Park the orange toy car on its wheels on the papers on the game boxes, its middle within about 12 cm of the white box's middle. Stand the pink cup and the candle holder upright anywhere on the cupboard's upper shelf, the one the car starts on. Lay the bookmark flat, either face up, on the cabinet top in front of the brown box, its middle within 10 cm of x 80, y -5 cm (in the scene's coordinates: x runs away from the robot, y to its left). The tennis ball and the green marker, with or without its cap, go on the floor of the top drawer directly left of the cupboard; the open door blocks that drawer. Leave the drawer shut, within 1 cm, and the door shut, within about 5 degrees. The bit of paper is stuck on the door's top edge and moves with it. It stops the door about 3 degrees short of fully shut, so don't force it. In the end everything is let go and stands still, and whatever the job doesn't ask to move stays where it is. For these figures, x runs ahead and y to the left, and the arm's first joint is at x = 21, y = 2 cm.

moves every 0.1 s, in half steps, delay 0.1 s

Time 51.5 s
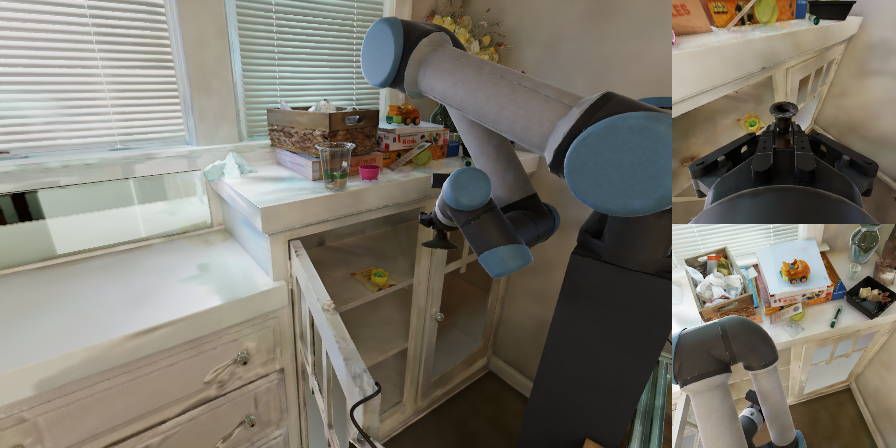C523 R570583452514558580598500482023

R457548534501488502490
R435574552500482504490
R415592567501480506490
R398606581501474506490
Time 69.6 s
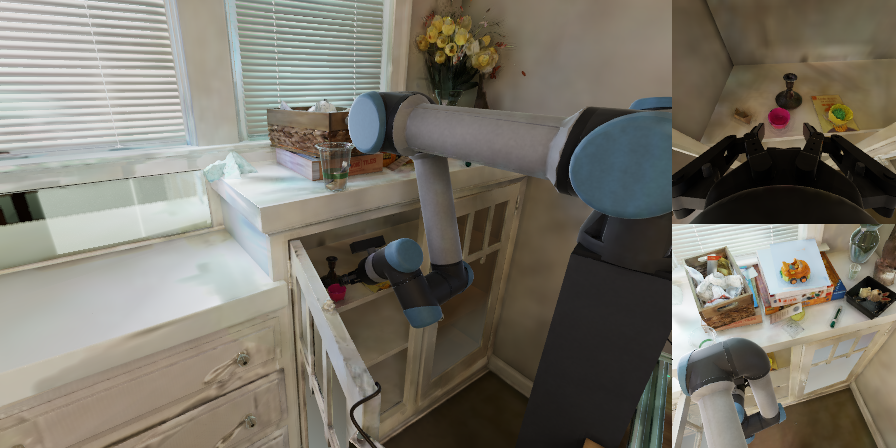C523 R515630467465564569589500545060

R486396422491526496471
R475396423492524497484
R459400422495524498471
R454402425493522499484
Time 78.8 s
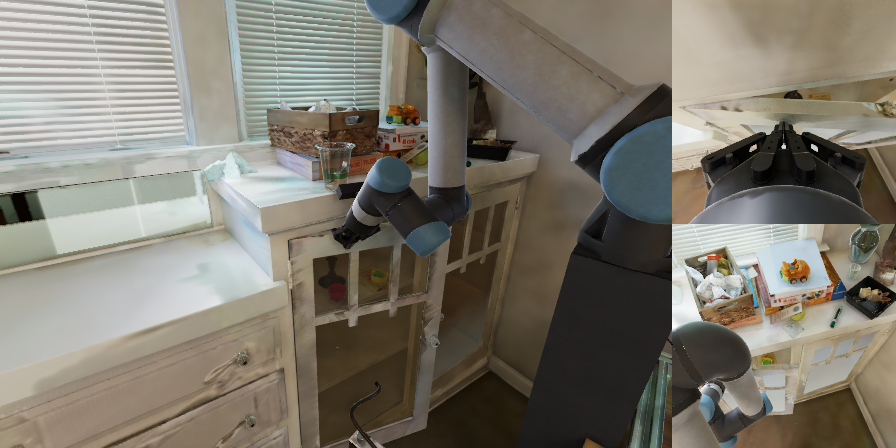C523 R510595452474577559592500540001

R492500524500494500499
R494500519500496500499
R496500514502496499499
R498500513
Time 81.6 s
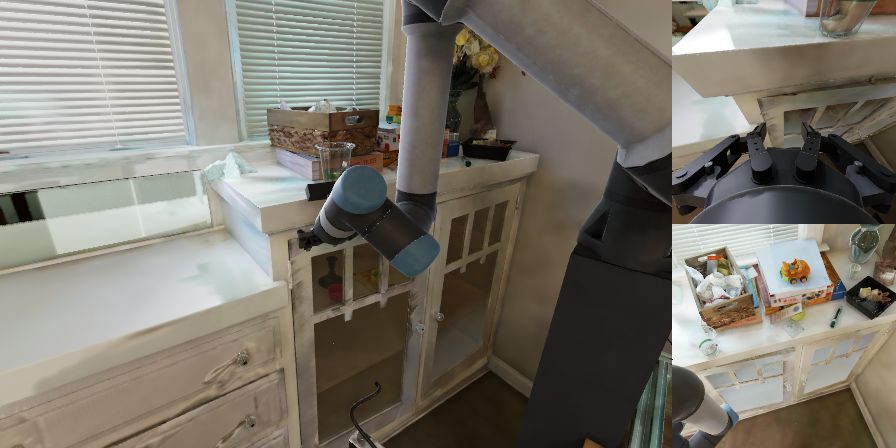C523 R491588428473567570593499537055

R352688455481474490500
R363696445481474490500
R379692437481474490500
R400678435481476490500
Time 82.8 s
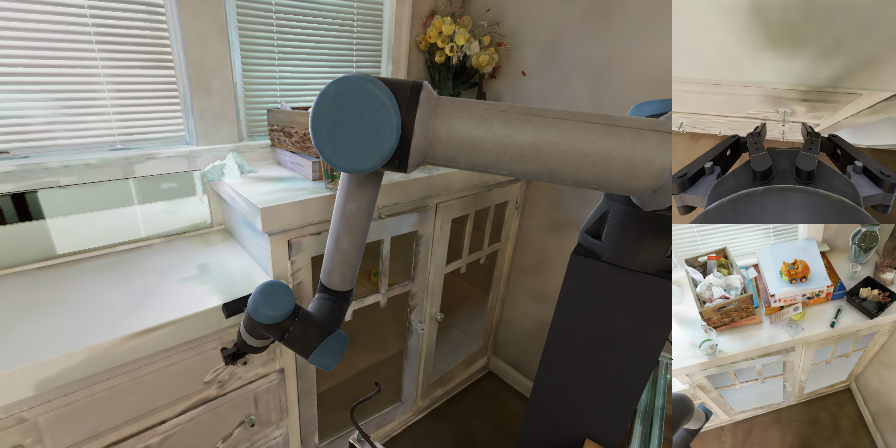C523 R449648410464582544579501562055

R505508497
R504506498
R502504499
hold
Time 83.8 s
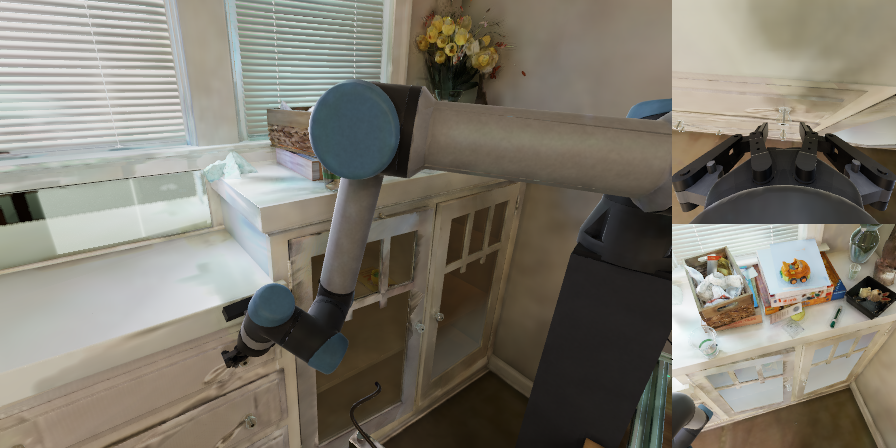C523 R449650410465583544578501562050

R494514510
R496512509
R497510508499502498494
R496510509499502498494
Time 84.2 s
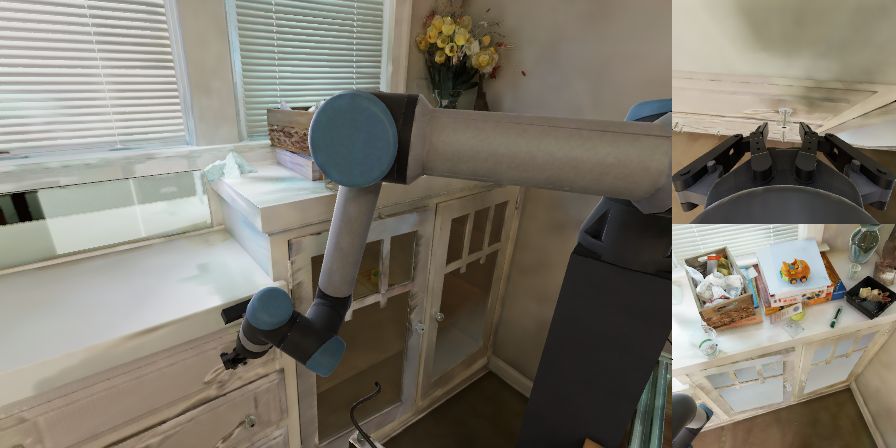C523 R448653411465583544578501562049

R496510509500502500494
R497510508
R499508507
R497506508
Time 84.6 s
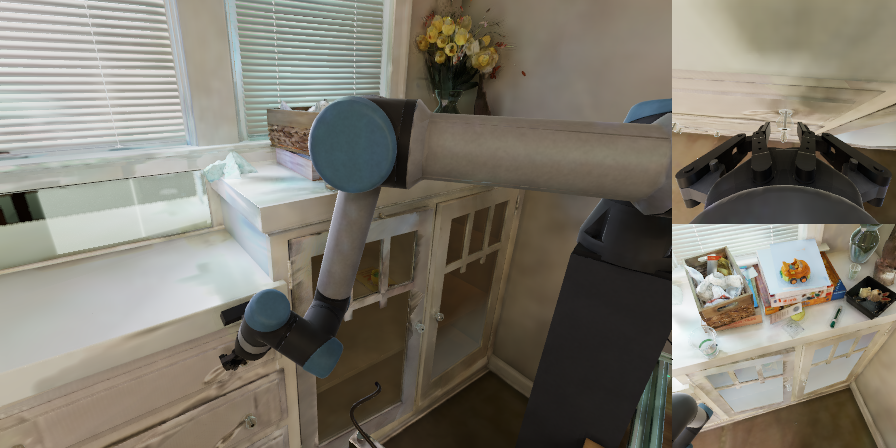C523 R447655412465583544579501562043

R497506508
R497506506
R498506505
R498504505
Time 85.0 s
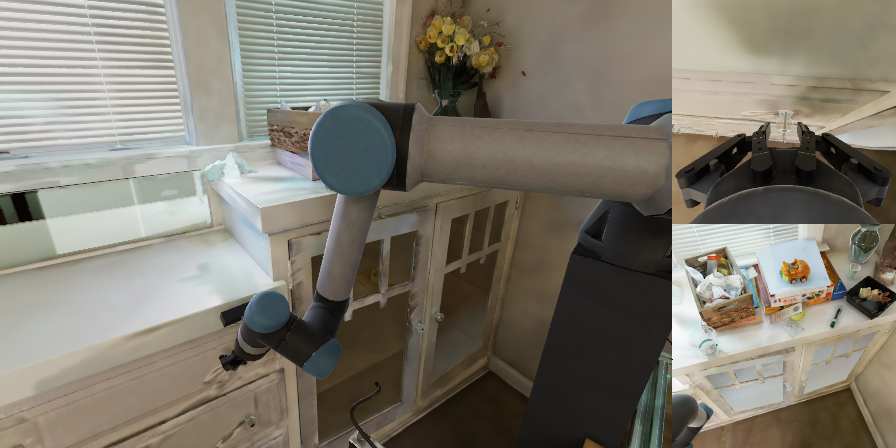C523 R447655413465583544579501562043

R499506507
R499506507
R498506505
R500504504
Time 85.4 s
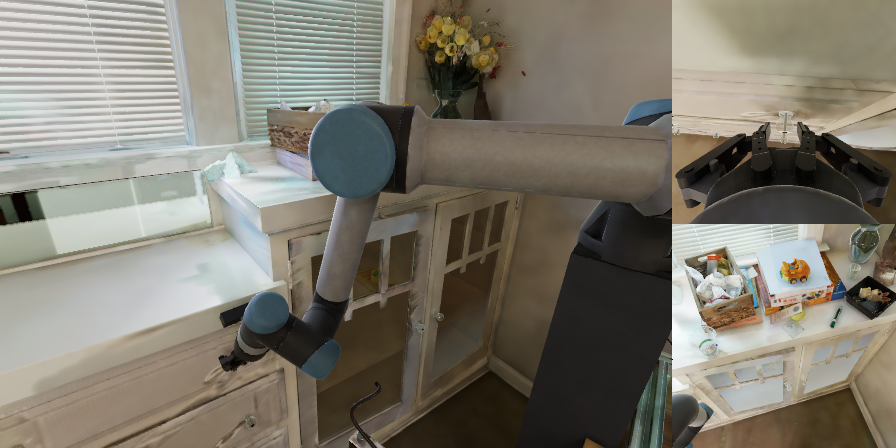C523 R446656413465583544579501562043

R500504504
R500504504
R498504505
R498504505
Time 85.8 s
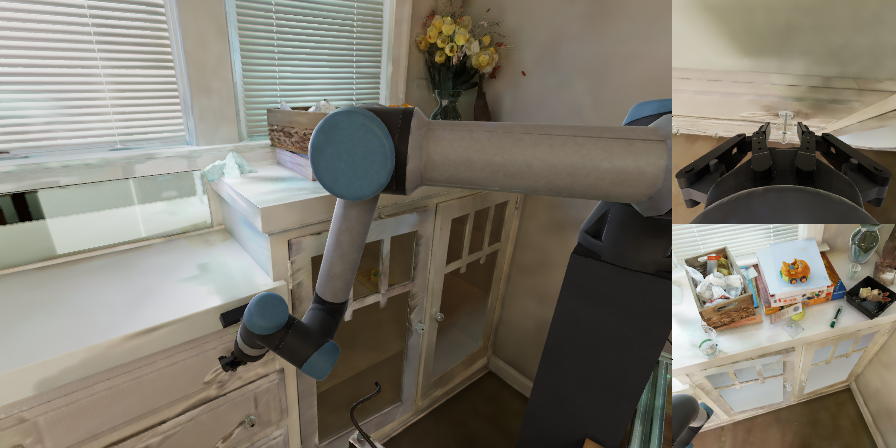C523 R446657413465583544579501562043

R498506505
R500504504
R500502504
R502500504
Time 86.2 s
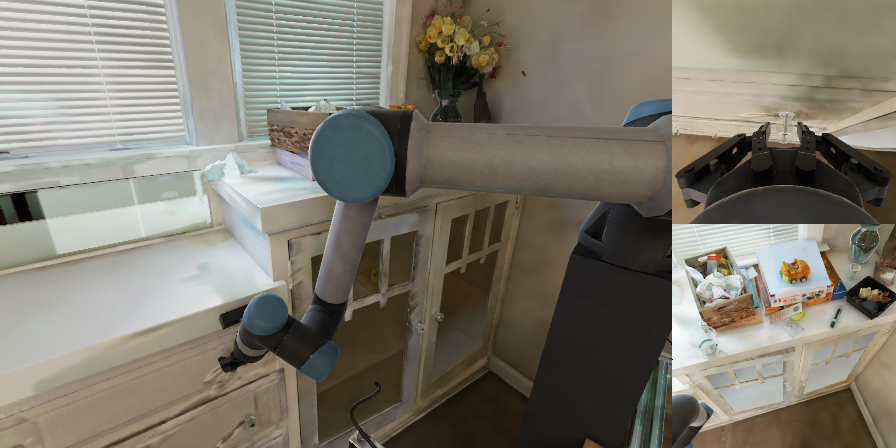C523 R446658414465583544579501562043

R502500504
R502500504
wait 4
R500500500500500500493
R498500501500500500493
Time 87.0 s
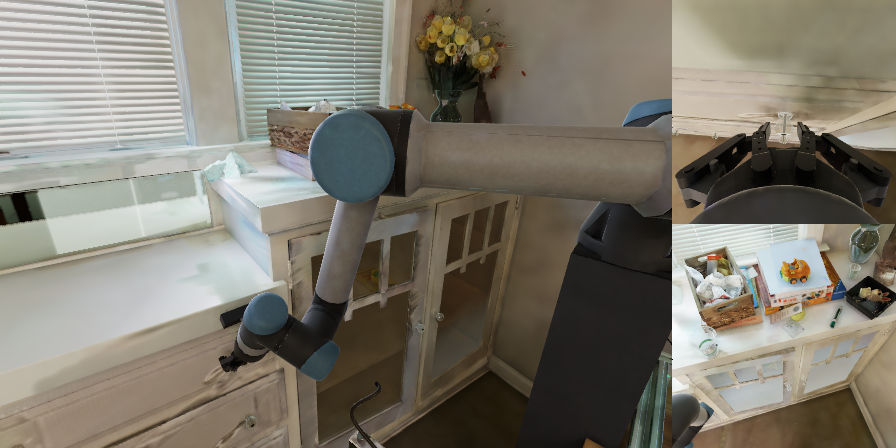C523 R446658414465583544579501561043

R498500501500500500493
hold
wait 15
R502500499500500500495
R502500499500500500495
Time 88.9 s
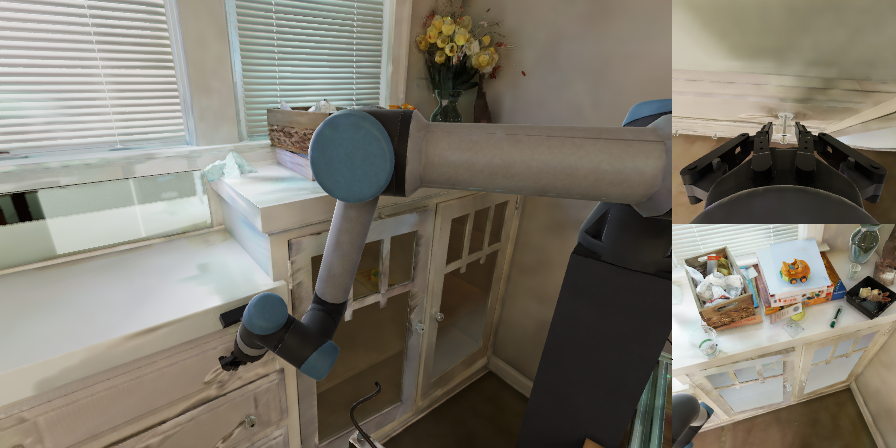C523 R446658414465583544579501561036

R500500500500500500495
hold
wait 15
R500498500500498500495
R500498500500498500495
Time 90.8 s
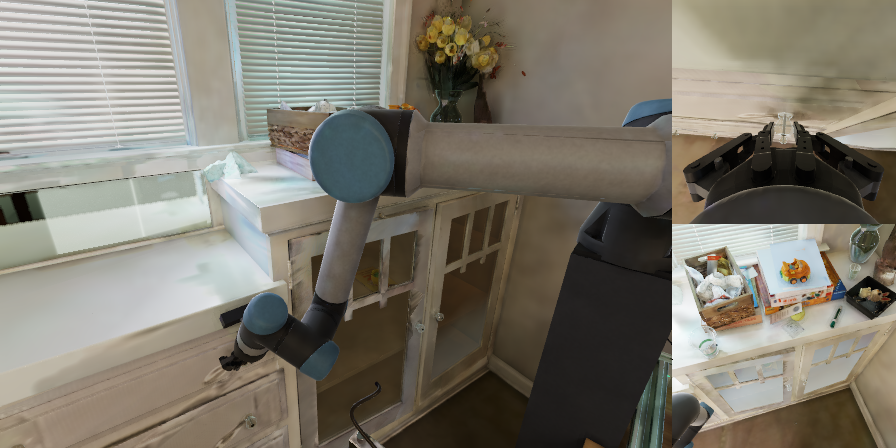C523 R446658414465583544579500561031

R500498500500500500495
hold
hold
hold
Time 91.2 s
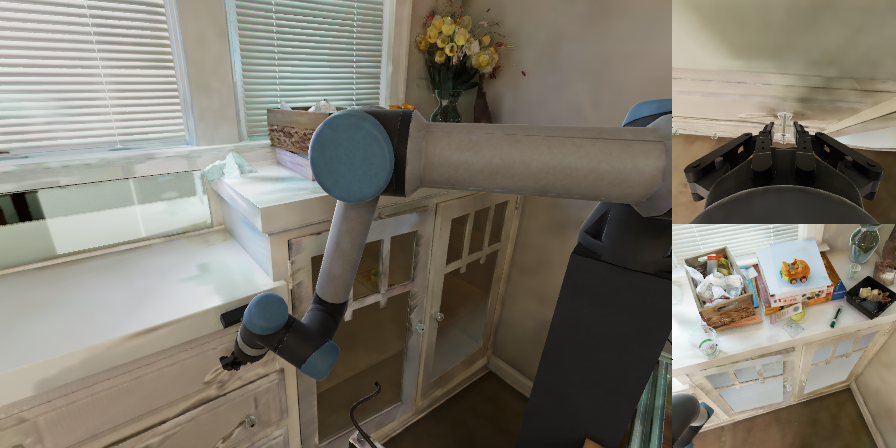C523 R446658414465583544579501561030

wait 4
R500500500500500500490
hold
hold
hold
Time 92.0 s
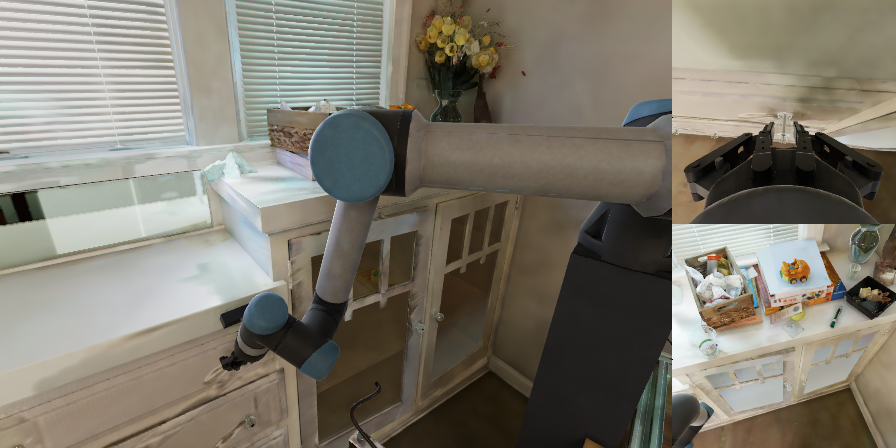C523 R446658414465583544579501562030

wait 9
R504500491
R510500484
R516498474
R517498473
R518498470
R517498473
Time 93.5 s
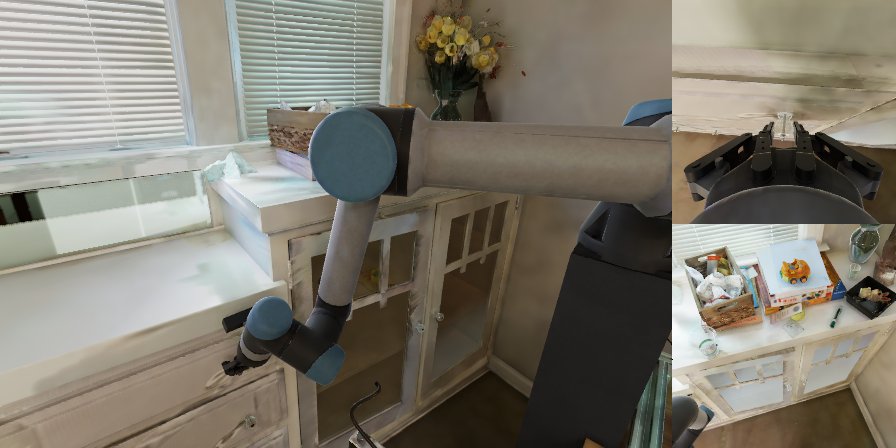C523 R449658410465583544579501562030

R516498471
R516498471
R516498471
R516498474
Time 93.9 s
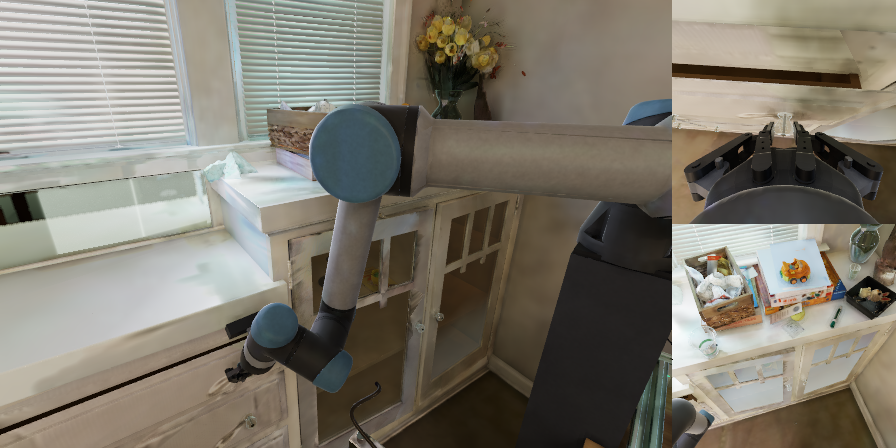C523 R452658405465583544579500561030

R516498474
R516498474
R516498471
R516498471
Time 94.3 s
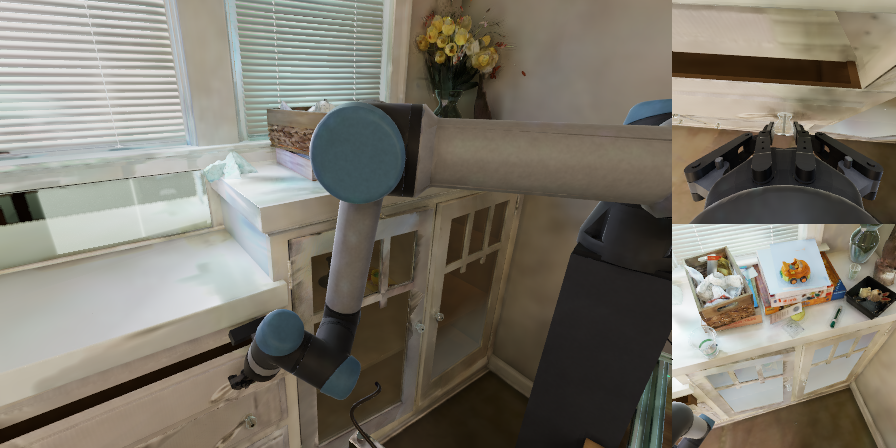C523 R455658400465583544579500562030

R516498471
R516498471
R518498470
R518498470
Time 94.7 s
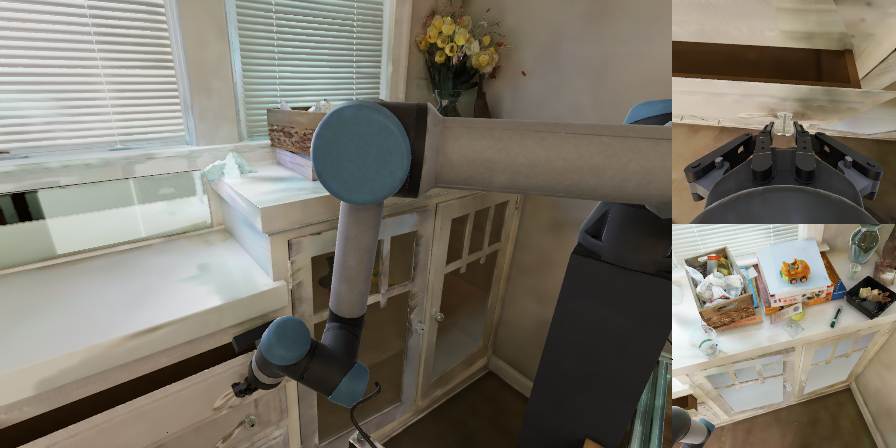C523 R458658395465583544579500561030

R518498470
R517498473
R516498471
R516498471
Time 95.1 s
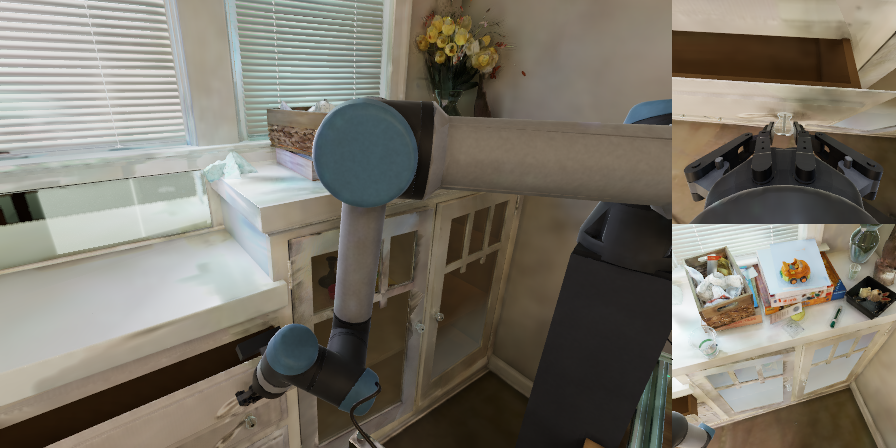C523 R462658390465583544579501562030

R516498471
R516498471
R516498471
R518498470
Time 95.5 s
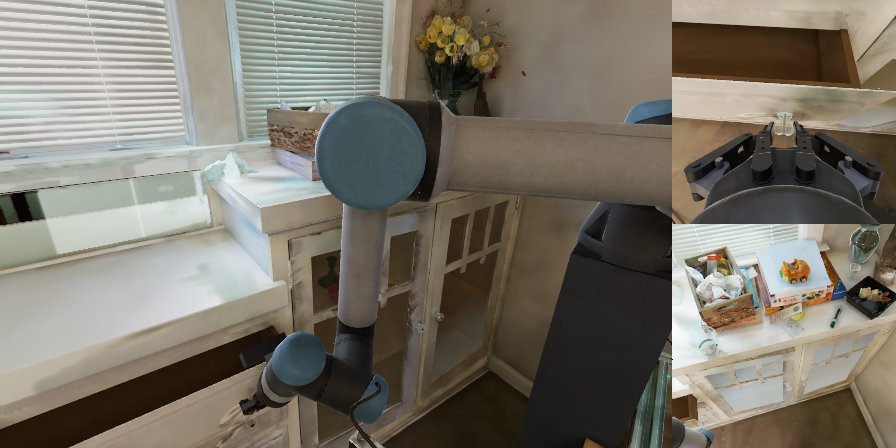C523 R465658385465583544579500561030

R518498470
R518498470
R516498471
R516498471
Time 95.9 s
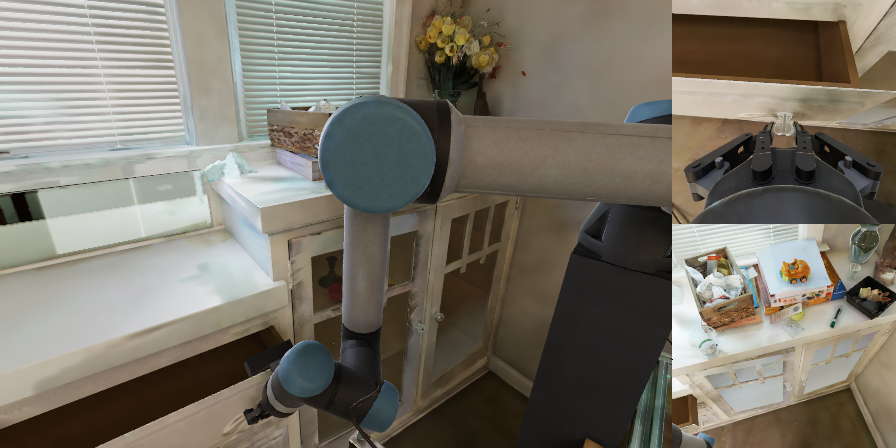C523 R468658380465583544579500561030

R516498471
R518498470
R516498474
R513498477
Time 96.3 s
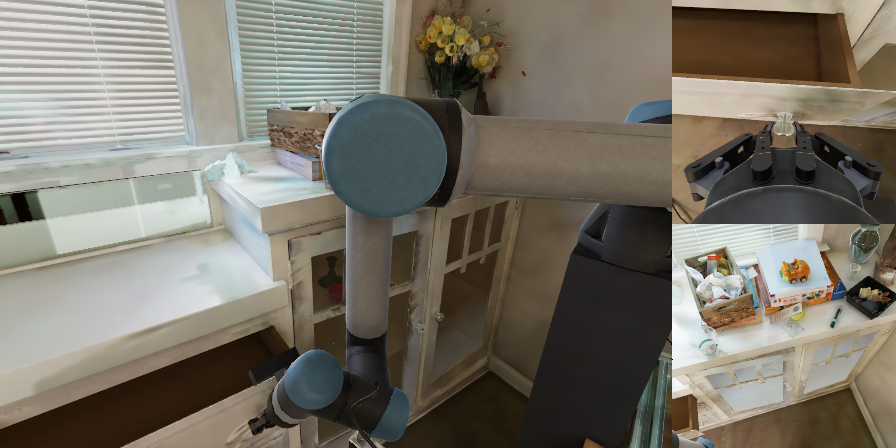C523 R471658375465583544579500561030

R510498481
R507498487500500500524
R503498494500500500524
R499498498500500500524
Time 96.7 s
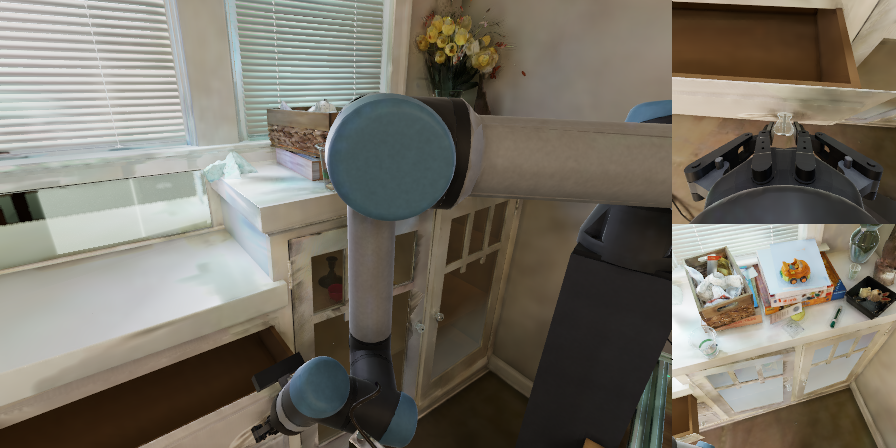C523 R473658373465583544579500561034

R499498498500500500516
hold
hold
hold
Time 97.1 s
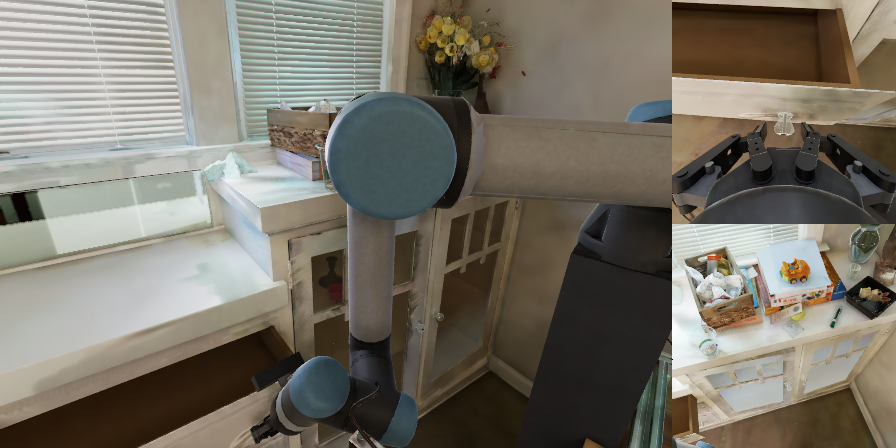C523 R473657372465583544579500561054

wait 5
R503466496
R506432495
R526400502499496498500
R546394510495492496500
R568394526492488493500
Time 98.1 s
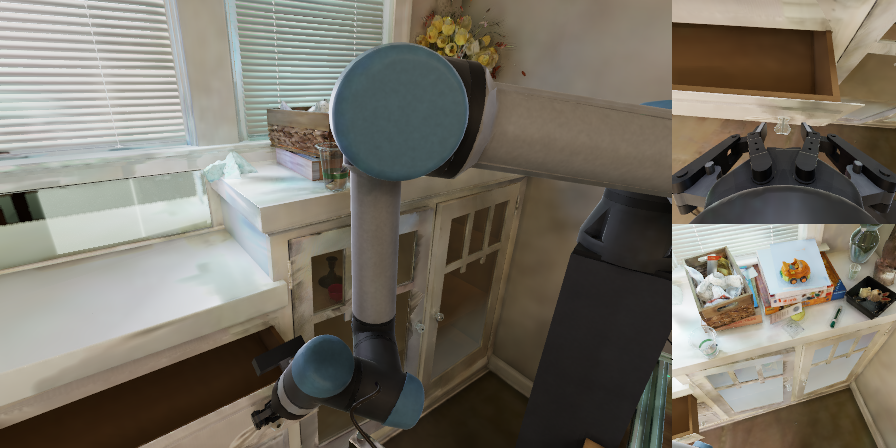C523 R476645372465583543578500563054

R574400533490486494500
R574404547491488496500
R571404553494488497500
R566404560495490498491
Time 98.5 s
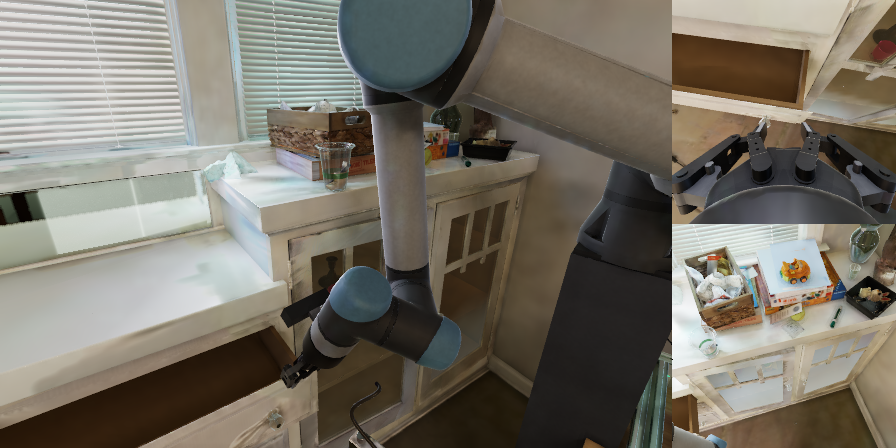C523 R489627378465587536573501569054

R563404564496490497491
R560406568496494500486
R558406571497494499494
R556406572496494502489
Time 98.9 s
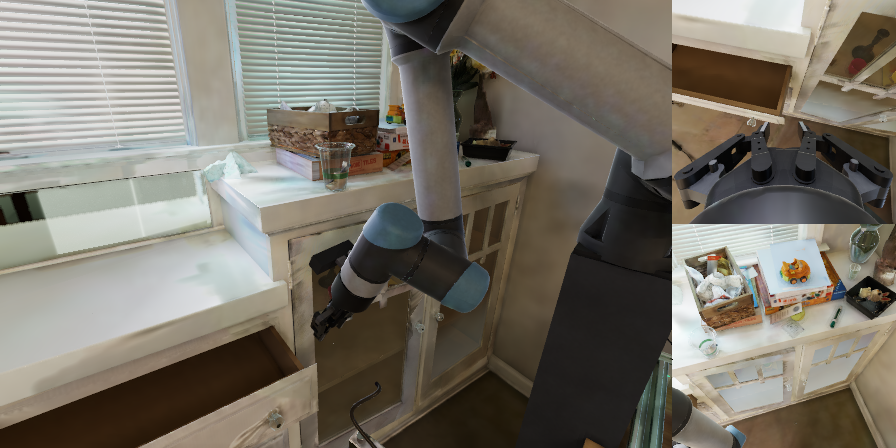C523 R501609389465588532569502573043

R552404574498494501494
R553406576496494502490
R552406577498494501495
R551408580497494504490
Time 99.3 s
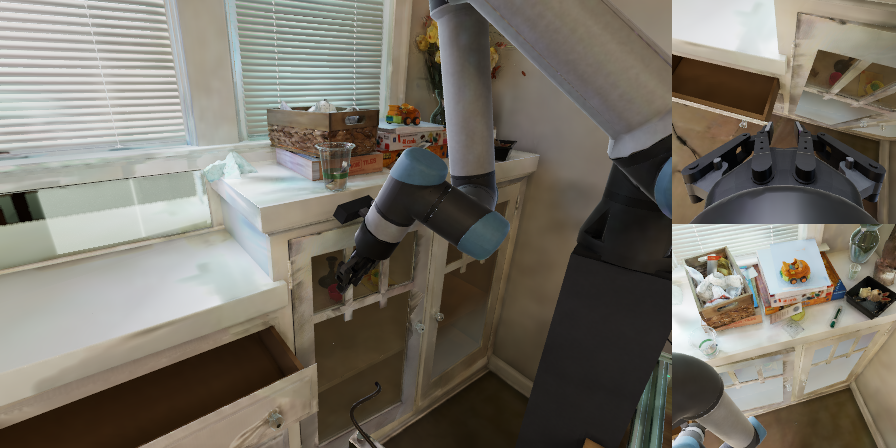C523 R511592403463588529566503575032

R549408580499496503494
R549410580497496504490
R549408580499496503500
R547408581498496505500
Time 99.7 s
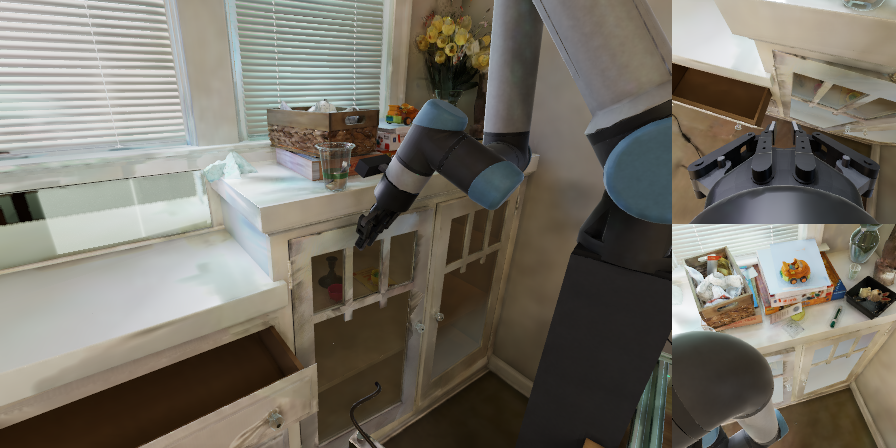C523 R520575417461588527563505577022

R545410582
R546410584498496505500
R546410584
R529442555
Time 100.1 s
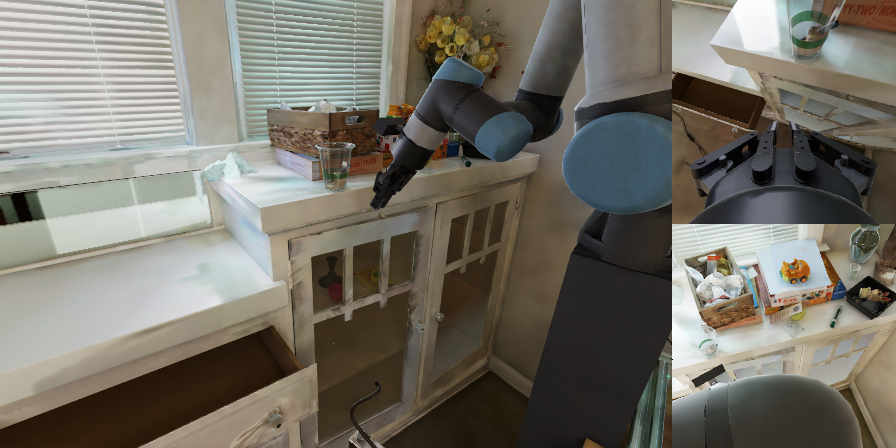C523 R528558432458587525561507579020

R512476523
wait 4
R501502506
R503506519496496500500
R505510536491492500500
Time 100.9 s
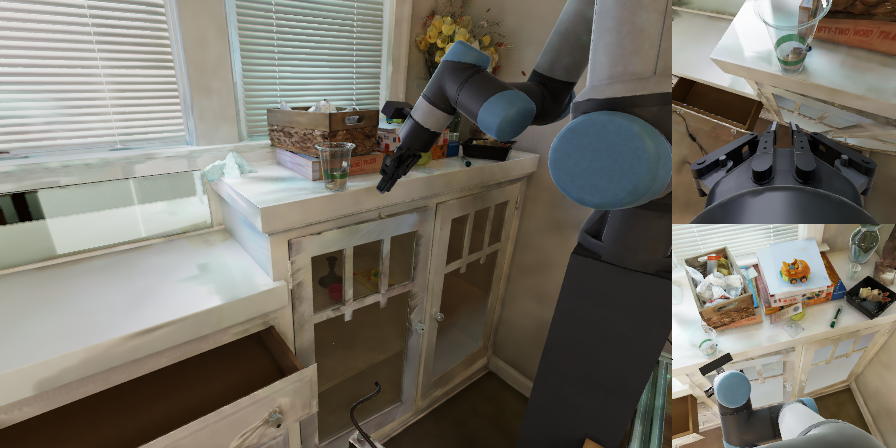C523 R531553437457587524561508579020

R509514556488488502500
R515514571484486504500
R523512587481484508500
R532504600480484513500
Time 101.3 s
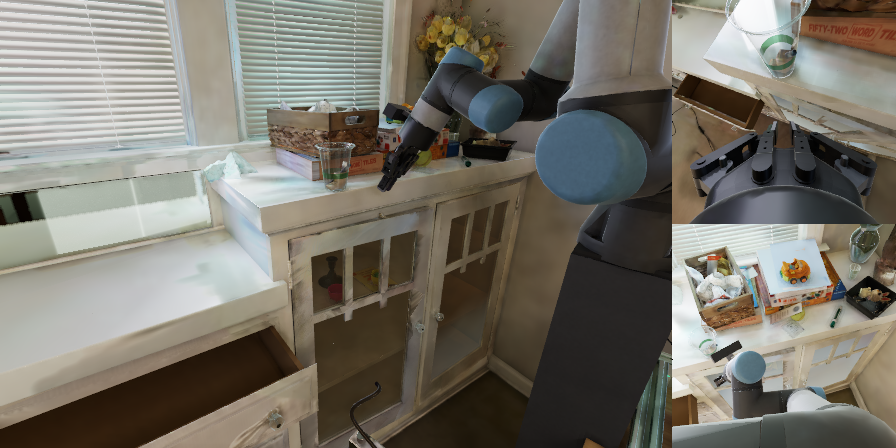C523 R533555447454588514554515582020

R545494612482486521500
R556484620485488528500
R569474627488492533500
R579462630493496538500
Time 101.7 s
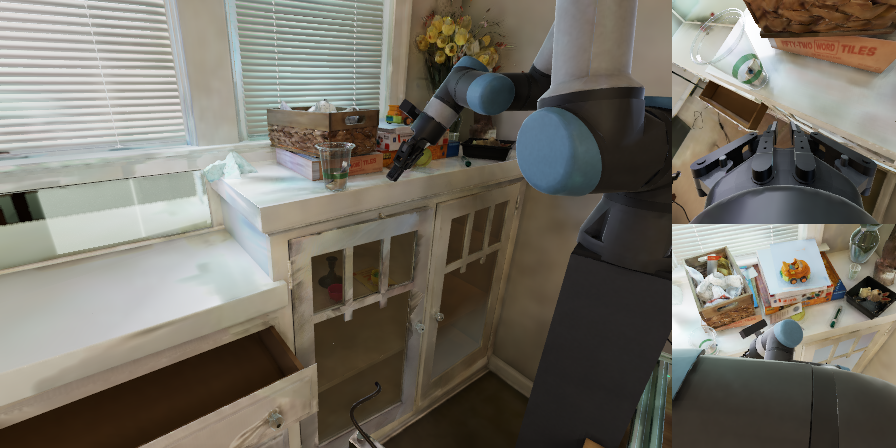C523 R541553468442581500544531584020

R594452631498500539500
R604446629503506541500
R612444622509510538500
R613444612512514536500
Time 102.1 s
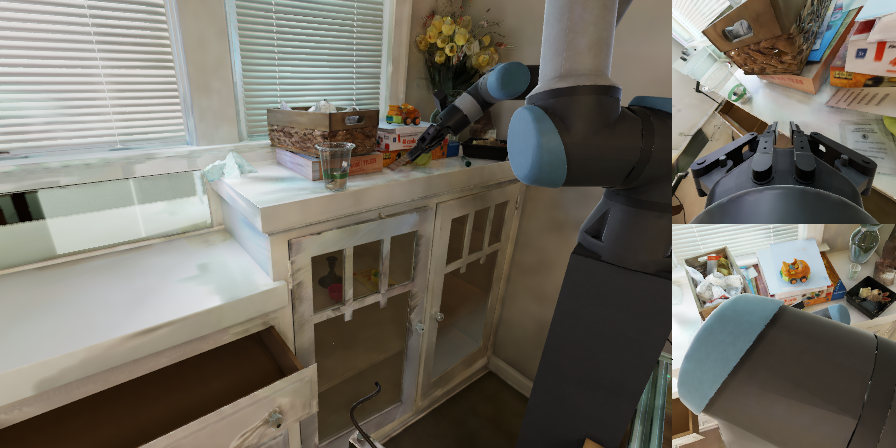C523 R558544491423564500535542584020

R609448596514514531500
R595456579511514526500
R576468559509512518500
R549480538506508511500
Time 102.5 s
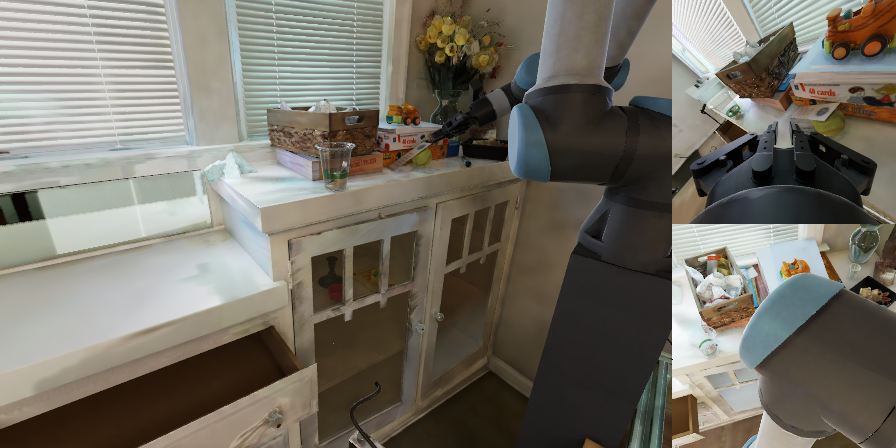C523 R577535508413548512534541584020

R524492515503504505500
R506500503
hold
hold
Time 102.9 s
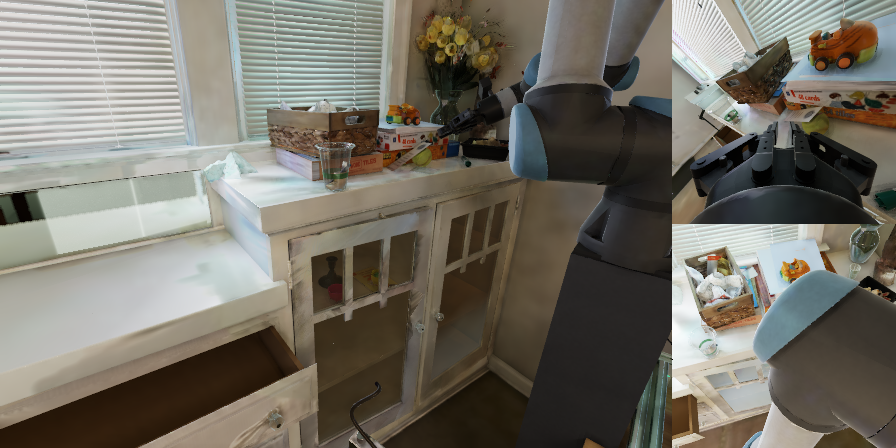C523 R581533511412545515535541584020

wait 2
R501504506489510506500
R501508511481520510500
R501512515472528515500
R498514514472528515500
R499514516472528515500
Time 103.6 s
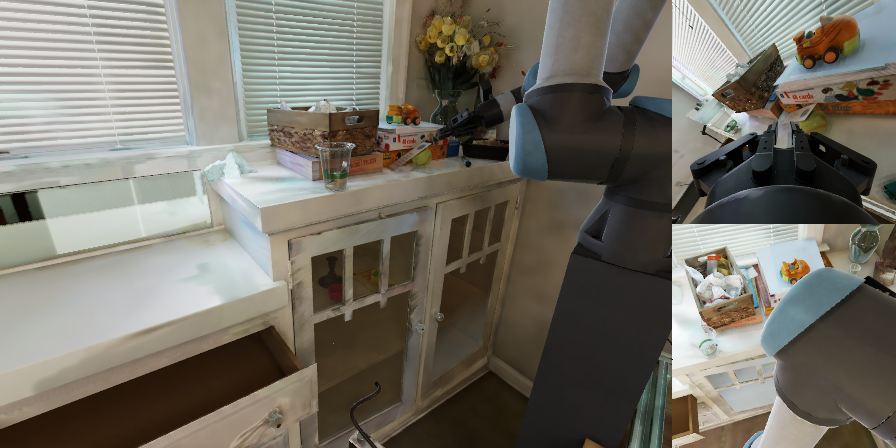C523 R581534513411542521542553574020

R500512513473528514500
R500512513474528516500
R500512513473528517500
R500514513472528515500
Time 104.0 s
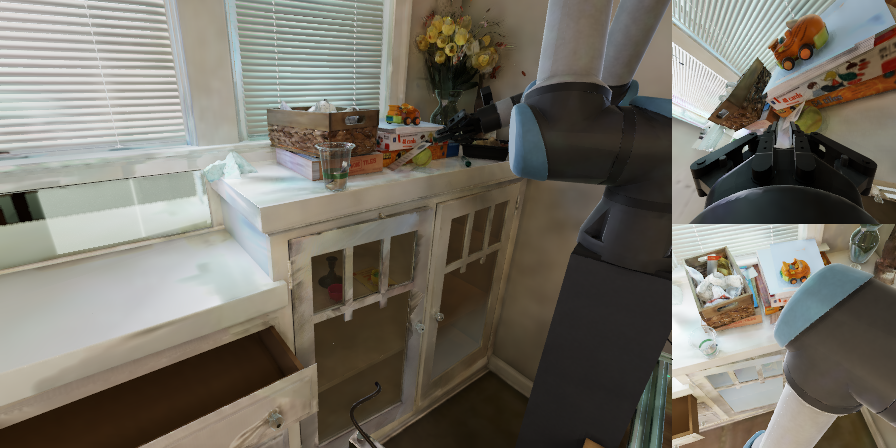C523 R581536516412537530548568556020

R500514513472526515500
R499514512475524513500
R498512513477522512500
R495512512477522512500
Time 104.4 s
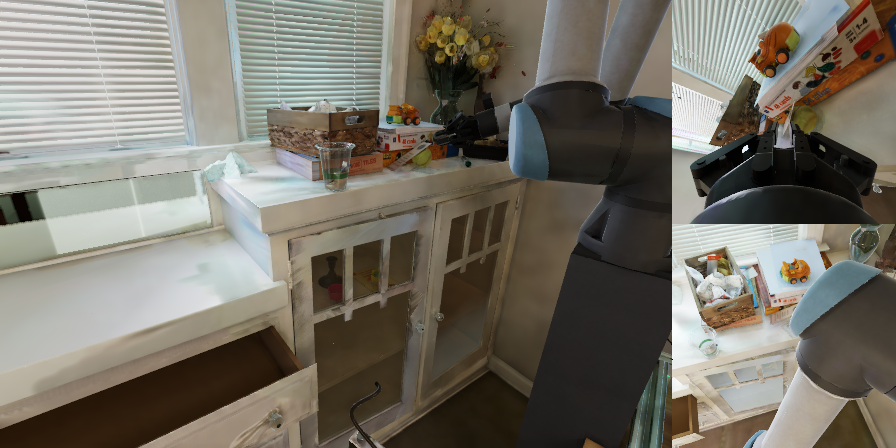C523 R582538519415535538549580536020

R490514512477522512500
R481516512484516508500
R475516513489508506500
R472516515495504503500
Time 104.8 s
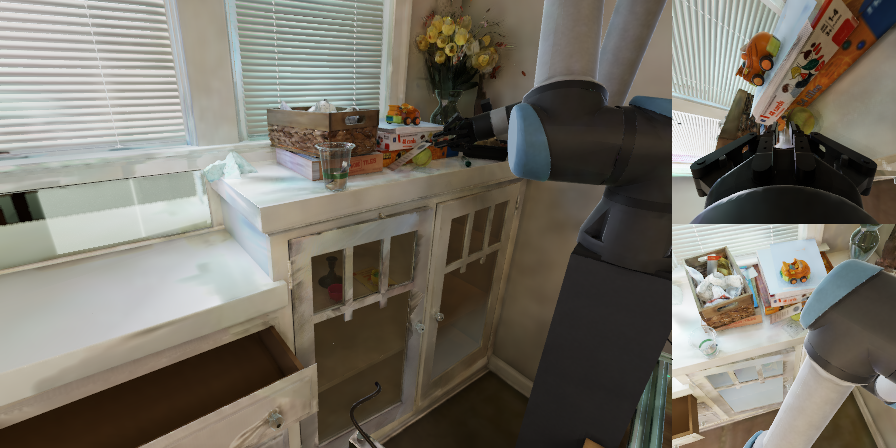C523 R580540522417535544547586520020

R479512511
R483508507
R492504502500500500480
R494504501500500500480
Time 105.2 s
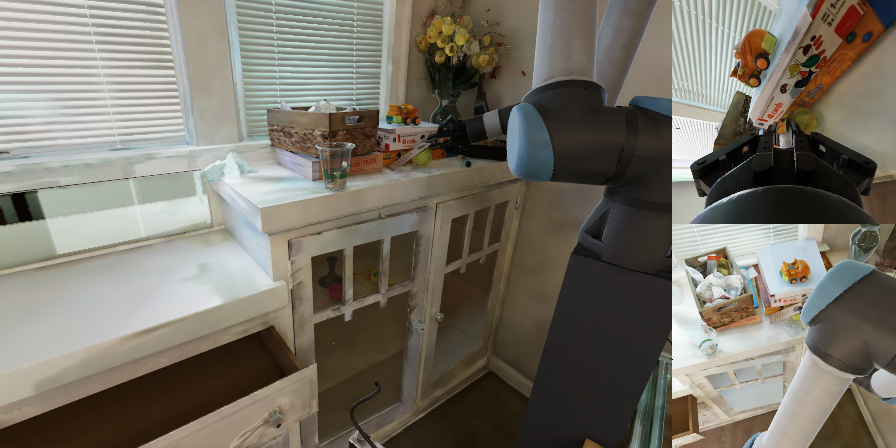C523 R577542524418535545546587518020

R497502499500500500481
R497502499500500500494
hold
hold
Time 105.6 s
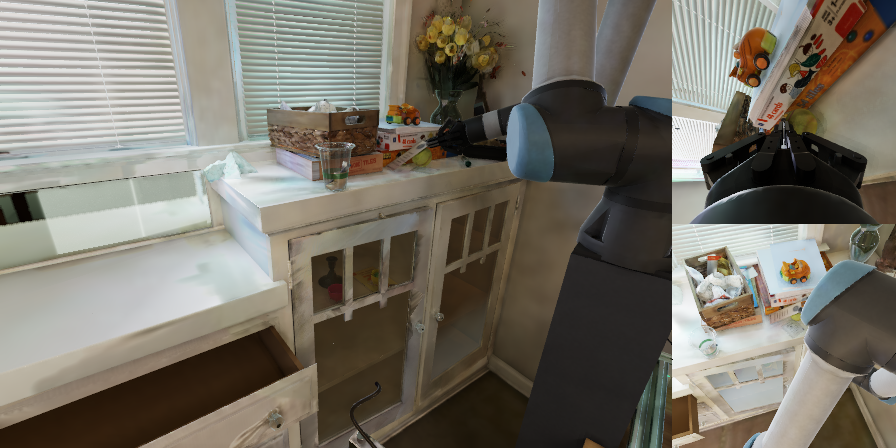C523 R577542524418534545546587518002

hold
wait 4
R503482476
R510464454
R510452441500496500498
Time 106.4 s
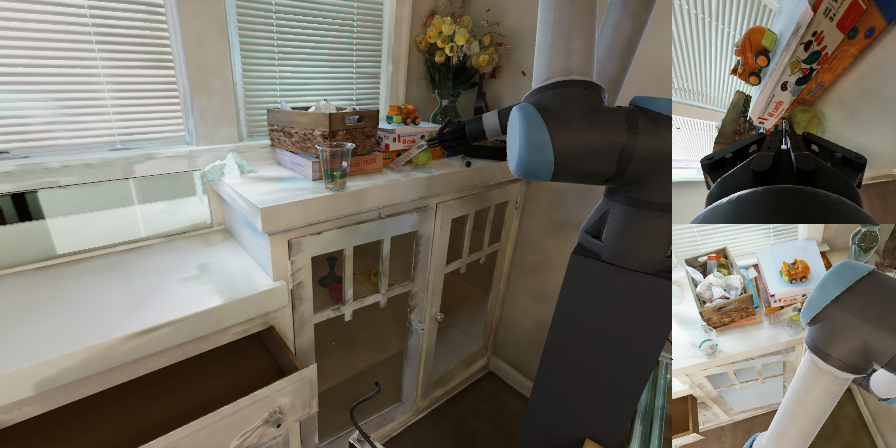C523 R576541521418535545546587517002

R506452447503492501498
R497460456504488500498
R495466464505486502498
R496480480504492500498
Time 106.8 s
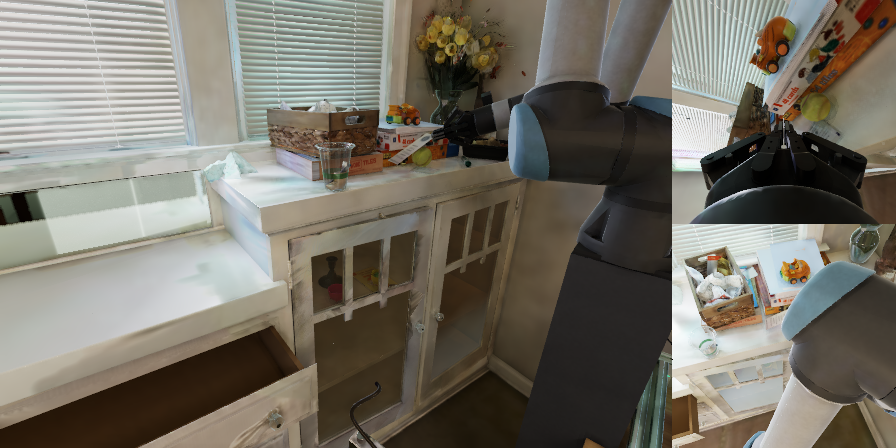C523 R577534512415534541545587521002

R501488493
R503494501
R503496501
R503496501
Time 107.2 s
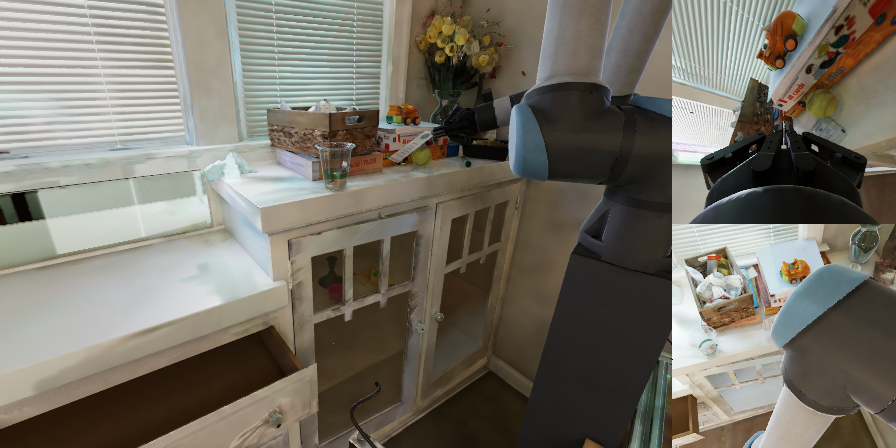C523 R576532510414534539544587523002

R503496501
R503496501
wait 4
R496502497499498503498
R485508485499494507498
R471518470498490514498
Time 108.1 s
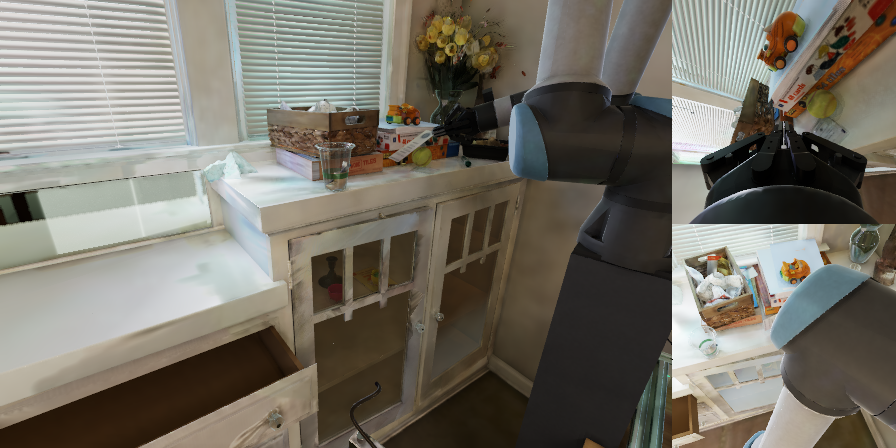C523 R576532510414533539543587523002

R455526453500488522498
R445530443500488530498
R440530437500490534498
R441530436499494537498
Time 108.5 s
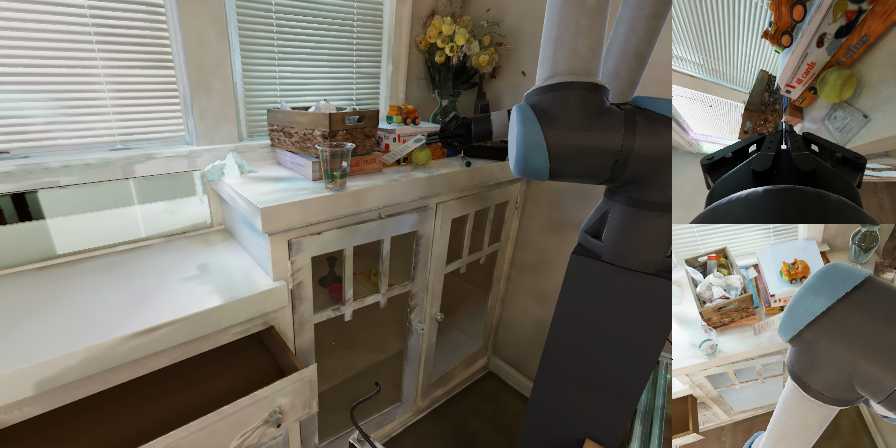C523 R569536502408519533529592526002

R445530438499500537498
R453530441498508535498
R461534448496514531498
R469538453493520526498
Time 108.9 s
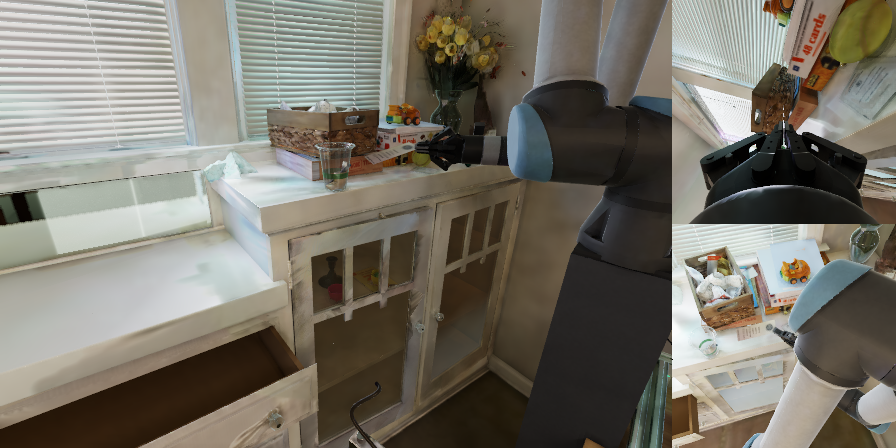C523 R560541491406498534507596526002

R475542461491524518498
R481542465490524512498
R489540470492520506498
R492534477493516504498
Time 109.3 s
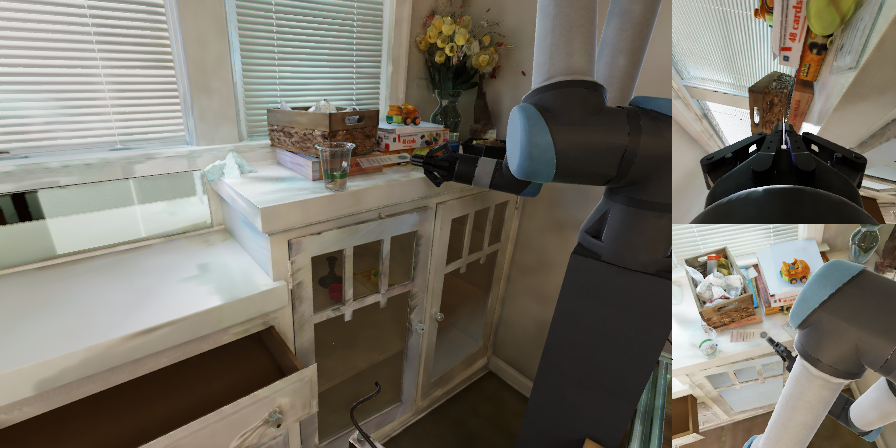C523 R556548484413490548500598521002

R494524485495510503498
R495512491
R496506493
R495504496
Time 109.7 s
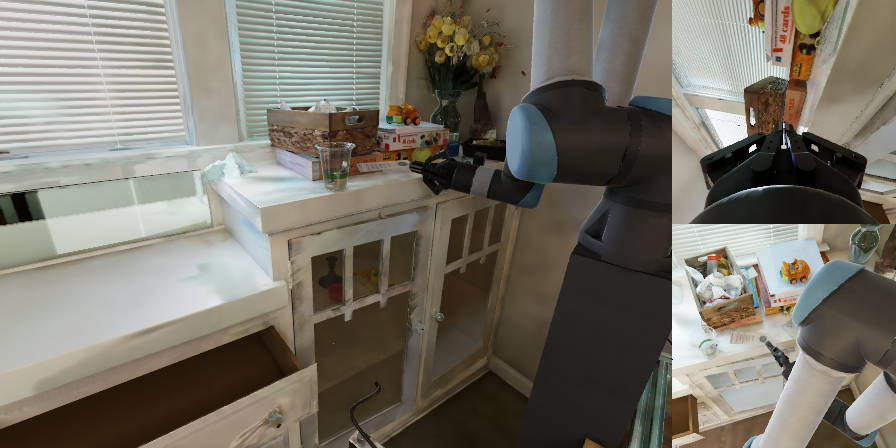C523 R556551482416490554499598518002

R495504496
R496504497
R498502496
hold
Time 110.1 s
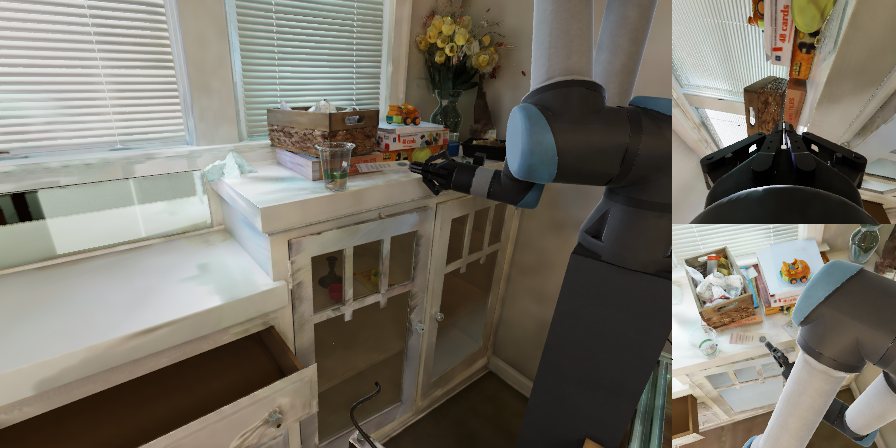C523 R556551482416490553499598518002

hold
R495500498498502501498
R486502494491510505498
R476508488481522508498
R476518481475528504498
R481526476474528498498
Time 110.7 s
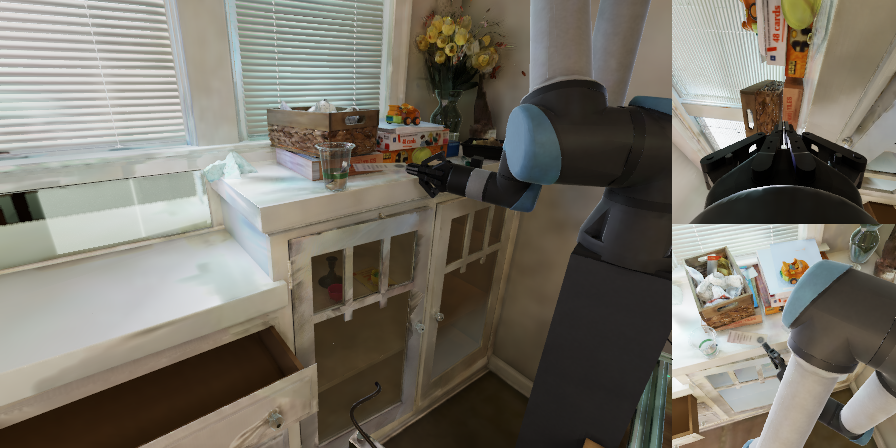C523 R553552480421492561497599510002

R490524481482520496498
R494512489492510497498
hold
hold
